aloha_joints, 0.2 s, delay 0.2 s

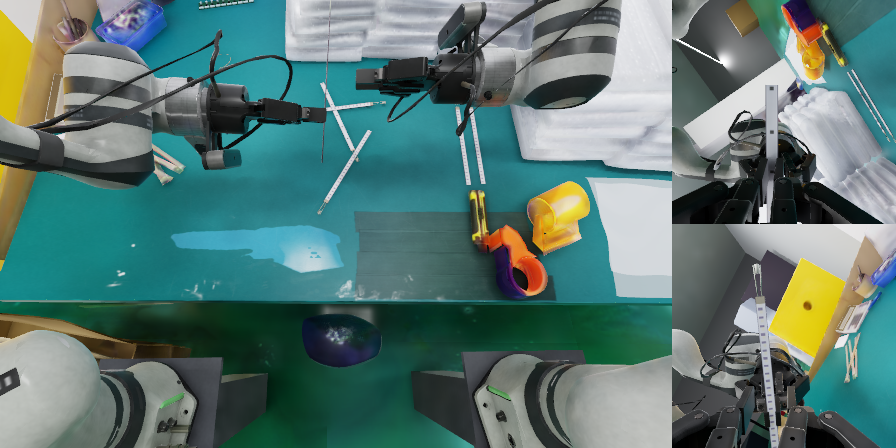R joints -1 16 3 -132 92 91 -89, 487 -55 280, 3 100 0, 50 -2 -87, 32. L joints 36 17 -44 -139 -87 107 -85, 437 20 255, -3 -99 -10, 57 6 -82, 10. Camera 67 -1 704, 37 -1 -93, -2 -100 0
[0.625, 0.300, -0.762, -2.426, -1.514, 1.866, -1.489, 0.11, -0.011, 0.285, 0.044, -2.310, 1.601, 1.597, -1.561, 0.37]

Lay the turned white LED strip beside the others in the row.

[0.556, 0.362, -0.677, -2.405, -1.537, 1.784, -1.510, 0.00, 0.003, 0.291, 0.055, -2.306, 1.625, 1.611, -1.568, 0.36]
